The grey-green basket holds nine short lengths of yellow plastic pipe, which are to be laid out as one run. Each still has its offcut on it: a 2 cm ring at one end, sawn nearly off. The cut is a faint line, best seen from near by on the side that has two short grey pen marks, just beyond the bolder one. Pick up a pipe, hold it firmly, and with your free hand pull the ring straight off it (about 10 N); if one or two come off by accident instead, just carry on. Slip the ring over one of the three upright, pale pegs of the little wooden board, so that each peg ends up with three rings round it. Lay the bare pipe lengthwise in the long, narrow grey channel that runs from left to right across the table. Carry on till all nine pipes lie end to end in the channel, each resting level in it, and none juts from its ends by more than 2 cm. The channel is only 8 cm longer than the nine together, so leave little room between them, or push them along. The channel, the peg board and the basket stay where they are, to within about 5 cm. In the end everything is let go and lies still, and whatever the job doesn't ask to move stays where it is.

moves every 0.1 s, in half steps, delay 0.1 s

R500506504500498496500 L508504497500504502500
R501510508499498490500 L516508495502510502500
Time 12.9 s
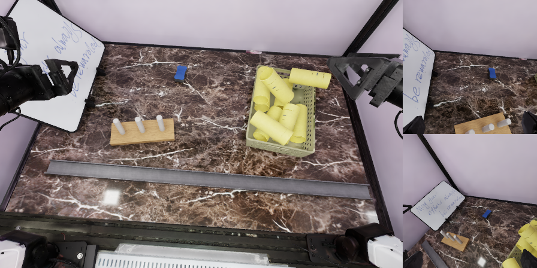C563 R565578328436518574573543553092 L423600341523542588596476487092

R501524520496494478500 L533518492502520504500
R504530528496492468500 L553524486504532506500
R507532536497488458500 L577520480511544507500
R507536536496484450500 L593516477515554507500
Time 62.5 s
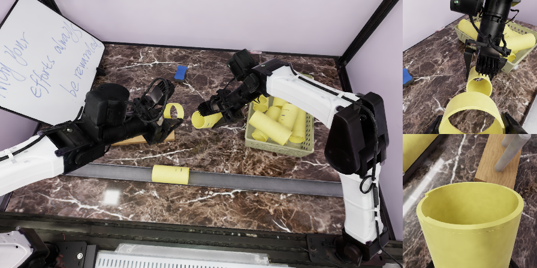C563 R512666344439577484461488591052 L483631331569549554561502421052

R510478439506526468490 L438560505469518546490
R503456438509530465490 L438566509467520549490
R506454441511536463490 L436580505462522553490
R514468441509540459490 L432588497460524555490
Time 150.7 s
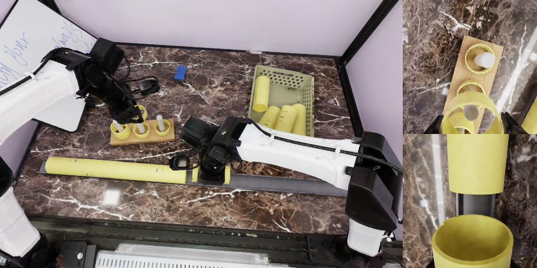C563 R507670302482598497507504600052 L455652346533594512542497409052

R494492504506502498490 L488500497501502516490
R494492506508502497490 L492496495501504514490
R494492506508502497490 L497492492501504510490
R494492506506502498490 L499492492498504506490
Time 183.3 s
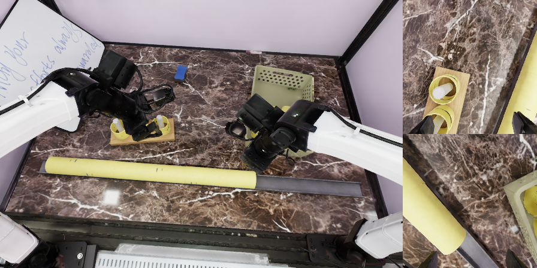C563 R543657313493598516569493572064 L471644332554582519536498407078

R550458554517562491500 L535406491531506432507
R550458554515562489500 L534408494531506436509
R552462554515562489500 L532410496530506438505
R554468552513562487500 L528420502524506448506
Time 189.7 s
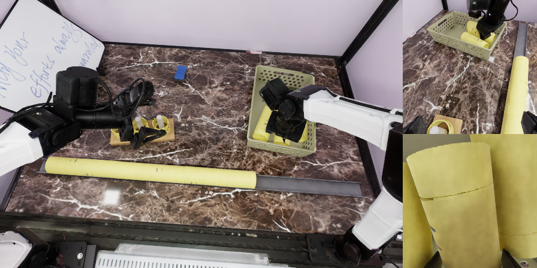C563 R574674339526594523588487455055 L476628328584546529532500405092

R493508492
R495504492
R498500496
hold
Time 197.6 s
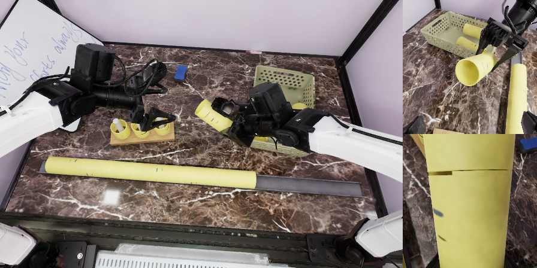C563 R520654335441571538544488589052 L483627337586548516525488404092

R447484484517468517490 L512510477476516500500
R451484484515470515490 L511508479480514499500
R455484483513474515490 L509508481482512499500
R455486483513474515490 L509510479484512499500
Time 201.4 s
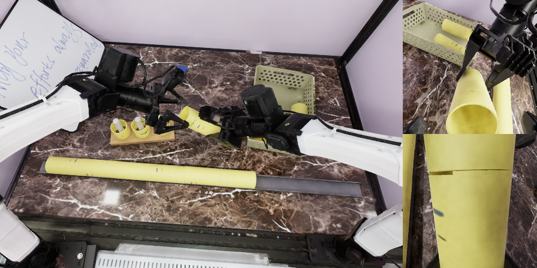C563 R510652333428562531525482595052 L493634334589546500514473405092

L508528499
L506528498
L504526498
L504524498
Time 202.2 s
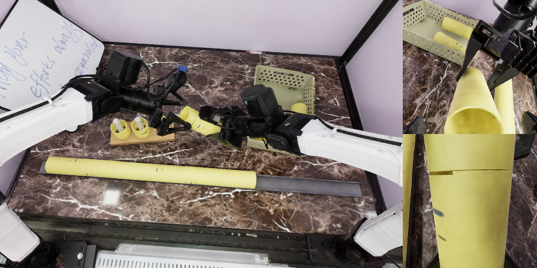C563 R510652333428562531525482595052 L494637334588548501516473405092

L500506502
hold
hold
hold
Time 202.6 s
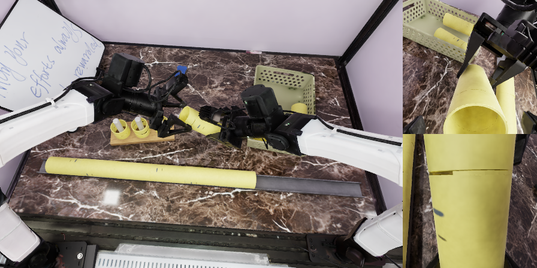C563 R510652333428562531525482595052 L494638334587548502517473405092

hold
L500498498500500498460
L500498500500500498460
L500498498500500498460
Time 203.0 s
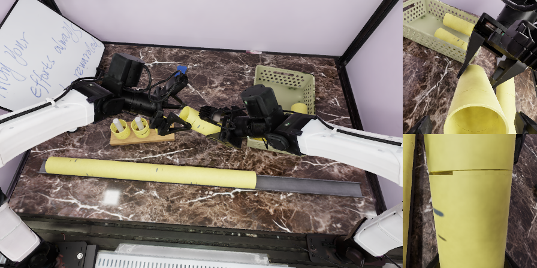C563 R510652333428562531526482595052 L494638334588548501516473405053

L498498500500500500460
L498498502500500500460
L498498502500500500460
L498498500500500500460
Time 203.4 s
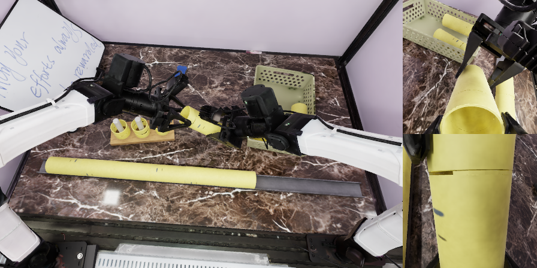C563 R510652333428562531526482595052 L494638334588548501516473405052

R500500498 L492494501
R502502498 L488490501
R506504498 L478482502
R510508497 L468474500
R514512495 L454462501
R518516495 L440448504
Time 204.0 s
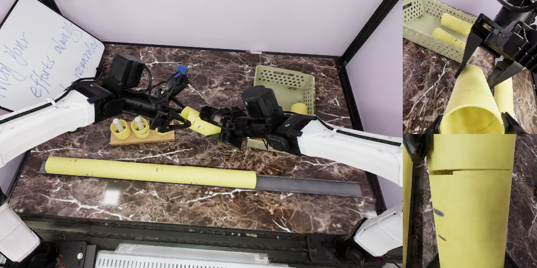C563 R510653332427561531525482595052 L494638333588548499515471405052

R526520498 L428438509
R536526501 L417430514506498502490
R556526496493504486490 L405440521509494507490
R560516494491504485490 L405450521509494513490
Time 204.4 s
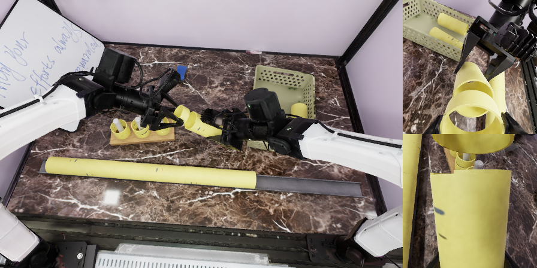C563 R513655331427561530524482595052 L484633336587549501518469406052

R557478482493500482490 L426470503508500523490
R560456470493496480490 L433488495506502532490
R554462472493496480490 L443496494506502530490
R562466469490496479490 L438510499504500532490
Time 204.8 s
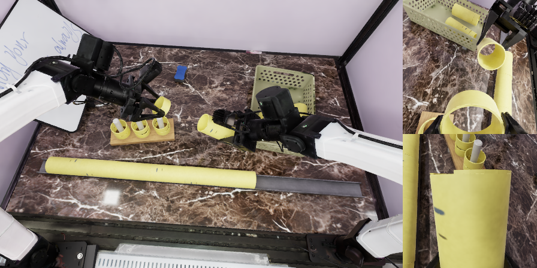C563 R522650328431567528523483596052 L475632337582558502522473406052

R566472469488496475490 L432520503503498536490
R574476465486496471490 L432522505503498538490
R581482462486494469490 L432528507503498540490
R585490458486494467490 L432536507501498540490
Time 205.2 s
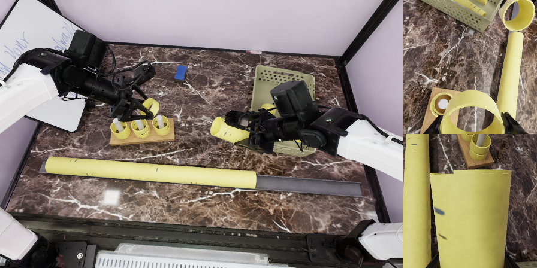C563 R533645322439576523519486597052 L466635338570571505528479406052

R593504453485494465490 L430540509499498542490
R570506465488496471490 L446526506500500530490
R570510467488496471490 L444522508500500530490
R572514467488494471490 L442522506502498532490
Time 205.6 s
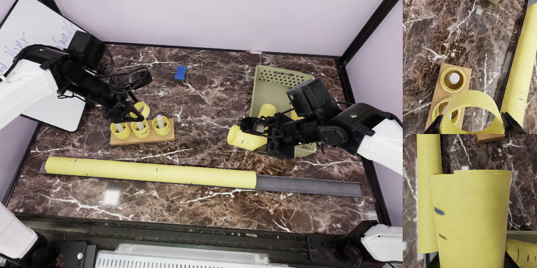C563 R542646316447583518516490598052 L459640339559580505532483407052

R585516462488494467490 L435528511501498538490
R568508471490496475490 L446520508500498530490
R568518467490496473490 L444522508500498530490
R571534463486494471490 L438524509500498532490
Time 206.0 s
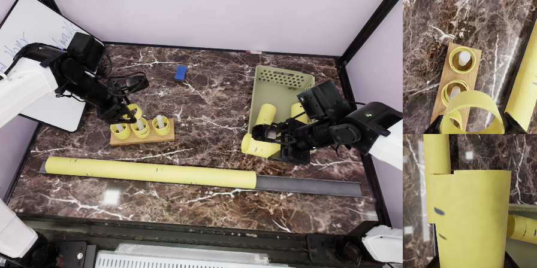C563 R552646312456589514514492599052 L453645341547588507535488407052

R583548456484494467490 L433528511501498538490
R587566450481494465490 L428532509499498540490
R578570446482494467490 L432528509499498538490
R565568451484494469490 L438520509498498534490
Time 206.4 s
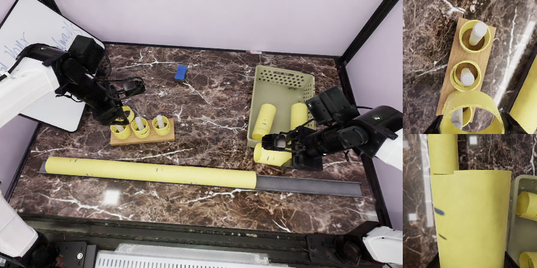C563 R562653307466594508512496599052 L445650342532594507539494408052

R550550464488496475490 L452510506500500526490
R534544471491496481490 L460504505499500520490
R524540474491498483490 L468502502499500516490
R520540474491498485490 L470500502499500514490
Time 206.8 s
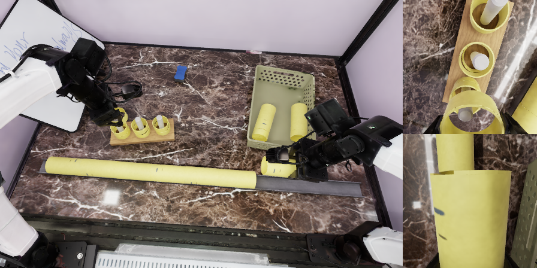C563 R567659302473596504510499599052 L440652343523597508540499408052

R515536481493498486490 L474500502499500512490
R511530485495498488490 L476500500497500510490
R503526486495498490490 L480498497497502508490
R499524486495498490490 L484498497496502506490
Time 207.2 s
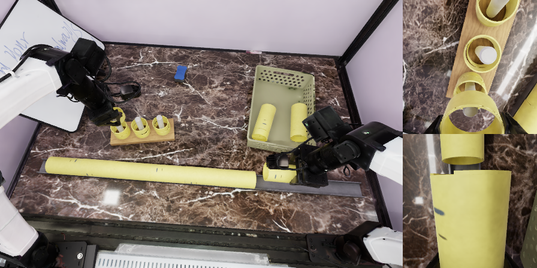C563 R568663300476597503510500600052 L439653344520598509541500409052

R495524488495500490490 L486496497496502506490
R495524488495502490490 L488494497
R499522490493502492490 L488494497
R503520492493502492490 L490494497
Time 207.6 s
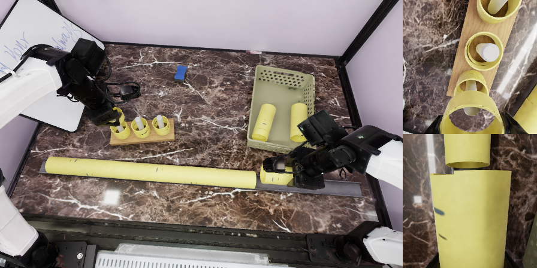C563 R566664299477597504509498600052 L438653344518598508540500408052

R507518491493502492490 L492494499
R507518491493502490490 L496496498
R509516491491502491490
R507514491493502490490
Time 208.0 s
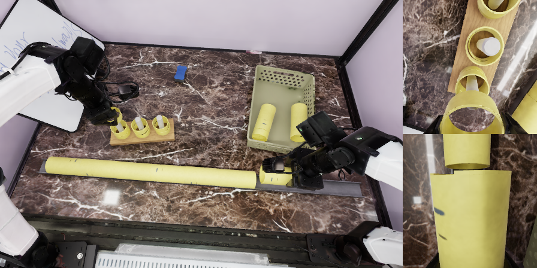C563 R566665299477597504509498600052 L437652343517598508540500408052

R507514491493502492490
R505508492496500494490
R506504494
R506504494
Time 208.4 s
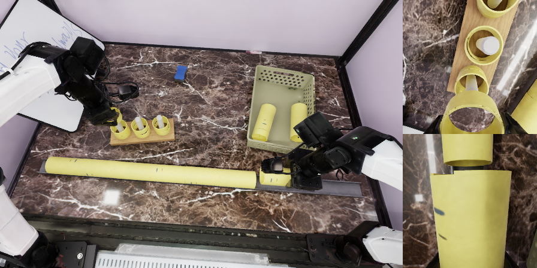C563 R567666299479598502510500600052 L437652343517598507540500408052

R504504494
R502502496
R502502496
hold
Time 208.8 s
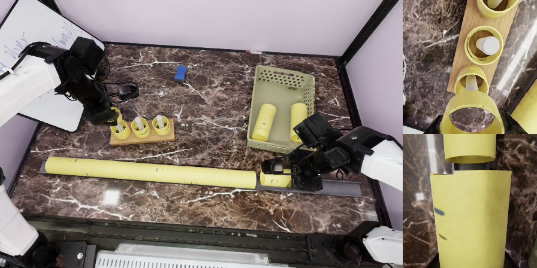C563 R567666298480598501510501600052 L437652343517598507540500408052

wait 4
R498504500 L502506500
R496508502 L502512500
R492520503 L504528500
R488530507 L504544498
R481538509 L504560496
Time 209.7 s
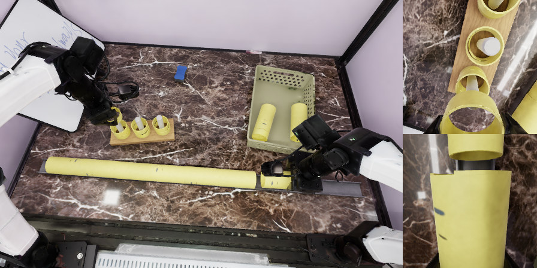C563 R568669297481598499509502600052 L437653344517598508540501408052

R477542514504502506490 L502570494
R473534518506502506490 L502560498
R473530520507504508490 L502548502
R474518522507504508490 L502534502
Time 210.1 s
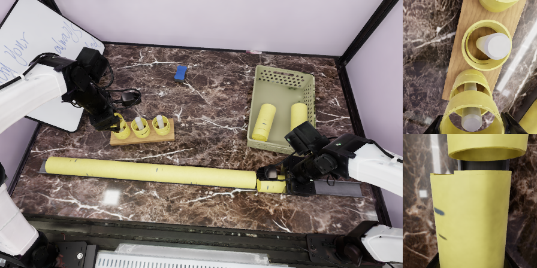C563 R566675297482598499508503600052 L437661343517598507540500408052

R479514516504502506490 L502526500
R485508509 L502522496
R490504505 L500520494
R492502505 L499518492
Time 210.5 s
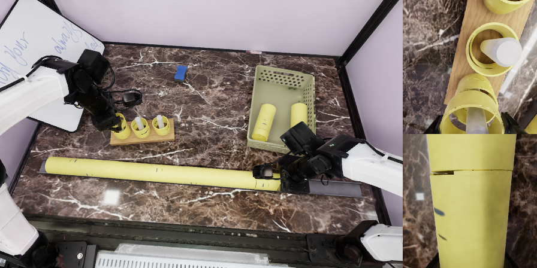C563 R564677298480598500509501600052 L437662344517598509540501408052

R494502502 L497518490
R494502502500502502514 L499516490498500500522
R494502502500502502513 L500510494498500498522
R496500502500502502513 L500504498500500498521
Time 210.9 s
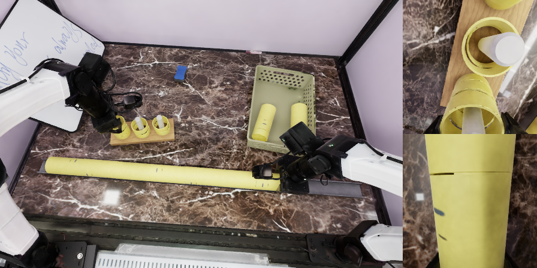C563 R563677298480598500509501600064 L437664343517598507540500408071

R496500502
L504498500
L504498498
hold
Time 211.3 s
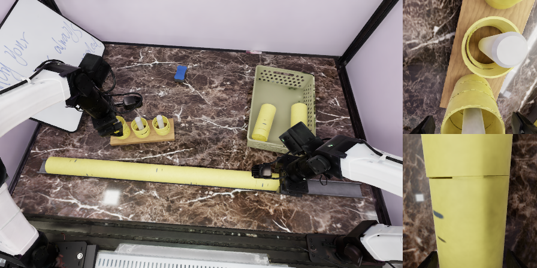C563 R563677299480598501510501600064 L437664343517598508540500408072

R500488500 L502488498
R500476500 L500478498
R500444500500504502500 L504456498
R498412502500508502500 L508434497502500496500
R495386514500518504500 L522412496507502487500
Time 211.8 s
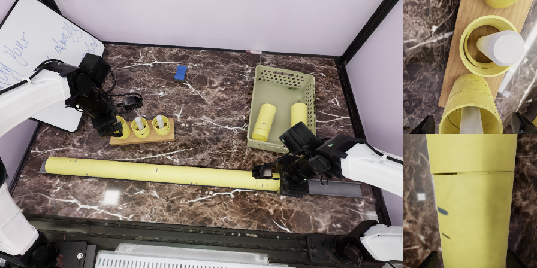C563 R564674298481598499511503599064 L437663343517598506540499408072

R497378520498528504500 L532400494511502479500
R506406524490540503500 L551398482516502467500
R514432527486548501500 L569396479521502458500
R519456537484554501500 L584402474524504450500
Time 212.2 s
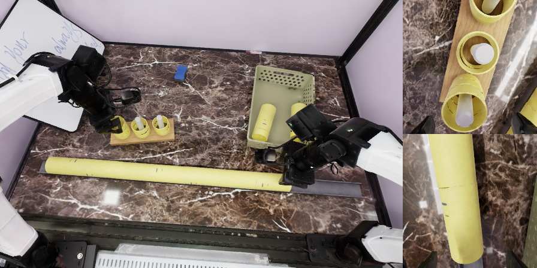C563 R562659303477597503525502597064 L441653342527596510540499408072

R517472545484558501500 L594416469522506446500
R514478551484558503500 L598426473522506444500
R510476555486558505500 L599426479524506442500
R509474562490558505500 L599422481526504440508
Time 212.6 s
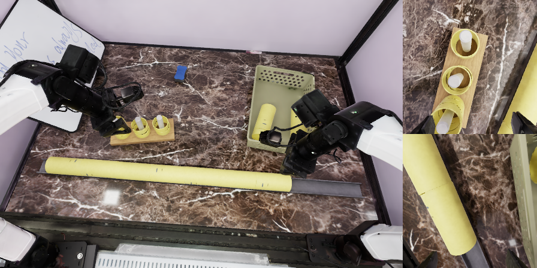C563 R564658309478598501550510586064 L451646335548586517537497407072

R507472564490558505500 L599414483528504440508
R507474562490560505500 L601408485530504438511
R509474562490560505500 L601406487530506438506
R511474561490560505500 L593408487530506442508
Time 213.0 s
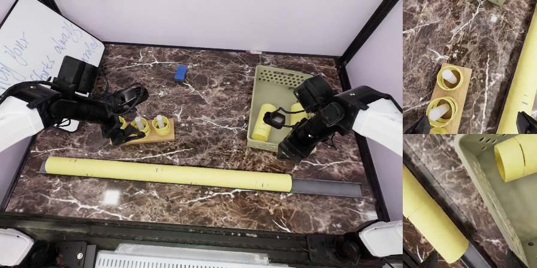C563 R565656319478597503574515566064 L465639330569568524535497407086

R511474561490560505500 L585410490528504444505
R511474563490560505500 L570418495525504454505
R511476561490560505500 L556424498521502460500
R511476561490560505500 L538434503518502471500
